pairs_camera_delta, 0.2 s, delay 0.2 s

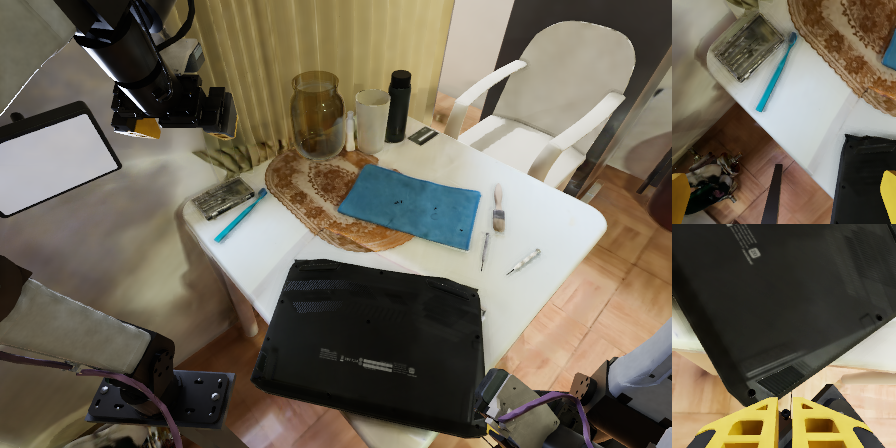R 213 250 459, -29 5 96, 66 -72 24, 3. L -212 -135 509, 3 27 96, 100 2 -4, 93. Camera 592, -3 -67 -74

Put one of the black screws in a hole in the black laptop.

R: position x=+2 y=+20 z=-2 rotation rx=-1.8 ry=-3.1 rz=+3.4 grip=-2 | L: position x=+0 y=+0 z=+0
